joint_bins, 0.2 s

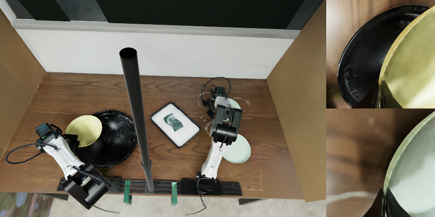R joints -14 118 80 -36 13 -51, 417 -386 29, 19 -28 -94, 57 -75 33, 4. L joints 49 60 47 -66 16 -38, 155 361 133, 32 -3 -95, 94 -6 33, 3. Camera -168 -39 987, 55 -1 -84, 2 -100 3

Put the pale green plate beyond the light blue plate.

128 128 128 128 128 128 0 128 128 128 128 128 128 0
